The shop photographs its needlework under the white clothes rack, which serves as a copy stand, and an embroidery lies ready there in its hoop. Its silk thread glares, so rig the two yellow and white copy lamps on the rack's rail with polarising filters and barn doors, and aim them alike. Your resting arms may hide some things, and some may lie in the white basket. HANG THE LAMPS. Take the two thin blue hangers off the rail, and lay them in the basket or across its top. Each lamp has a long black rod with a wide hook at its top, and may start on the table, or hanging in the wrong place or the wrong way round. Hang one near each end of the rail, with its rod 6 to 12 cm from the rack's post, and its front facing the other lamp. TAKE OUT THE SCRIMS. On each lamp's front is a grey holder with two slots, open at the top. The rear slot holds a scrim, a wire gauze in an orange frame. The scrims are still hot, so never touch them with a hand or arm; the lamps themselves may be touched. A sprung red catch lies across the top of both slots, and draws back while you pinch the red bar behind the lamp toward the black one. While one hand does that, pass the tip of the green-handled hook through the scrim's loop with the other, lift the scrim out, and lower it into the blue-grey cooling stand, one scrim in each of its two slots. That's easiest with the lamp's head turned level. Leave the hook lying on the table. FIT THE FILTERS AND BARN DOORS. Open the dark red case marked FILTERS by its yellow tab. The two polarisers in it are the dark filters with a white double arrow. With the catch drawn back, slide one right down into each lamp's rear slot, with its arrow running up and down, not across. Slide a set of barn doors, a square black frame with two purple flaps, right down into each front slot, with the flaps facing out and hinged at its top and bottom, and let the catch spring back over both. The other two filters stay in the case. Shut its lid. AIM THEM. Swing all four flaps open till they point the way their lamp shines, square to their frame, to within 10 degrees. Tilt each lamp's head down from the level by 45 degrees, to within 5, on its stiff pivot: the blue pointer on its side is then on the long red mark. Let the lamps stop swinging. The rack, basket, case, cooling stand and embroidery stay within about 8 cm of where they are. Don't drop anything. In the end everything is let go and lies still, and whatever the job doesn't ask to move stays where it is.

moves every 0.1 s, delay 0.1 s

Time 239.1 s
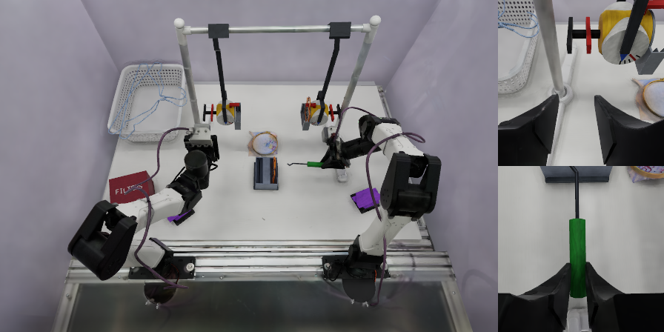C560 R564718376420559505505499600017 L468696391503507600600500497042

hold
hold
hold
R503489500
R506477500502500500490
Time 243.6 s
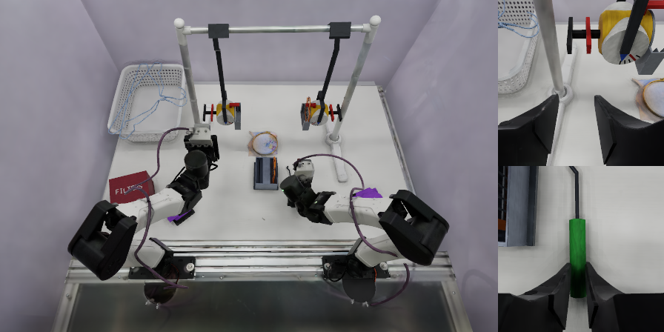C560 R542738360496567574600502503017 L468696391503507600600500497042

R509501503504504499490
R508501502503503498490
R507501501501503498490
R505500501
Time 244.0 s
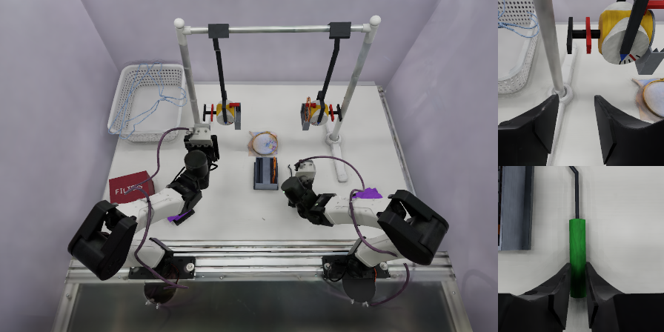C560 R544739361498564577600502501017 L468696391503507600600500497042

R503500500
hold
hold
hold
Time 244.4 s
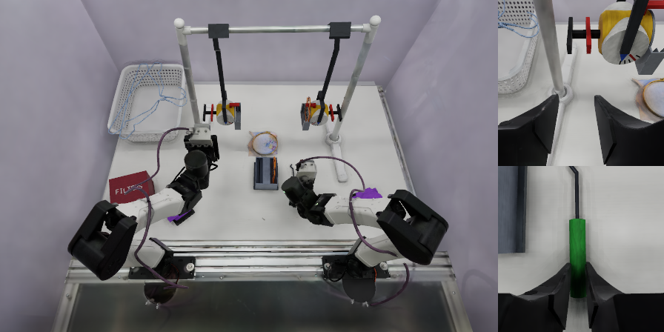C560 R545739361500564577600501500016 L468696391503507600600500497042

hold
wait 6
R499500499500499500529
R499500499500499500529
R499500499500499500526
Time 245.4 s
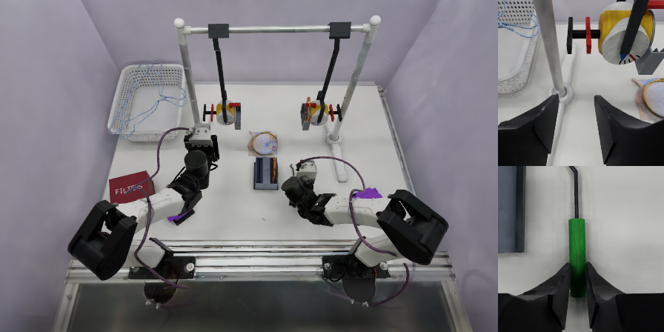C560 R545739361500564577600500499042 L468696391503507600600500497042

R498499501
R498499501
R498499501
R498499500
R496487497501500502500
R495475494501500503500
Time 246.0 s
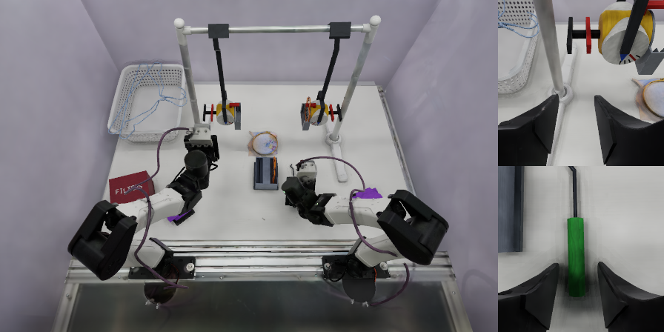C560 R546739361501564576600500499044 L468696391503507600600500497042

R496463486502500503500
R492453483503500504500
R492461488503501504500
R508466502507503501500 L507499497499501499510
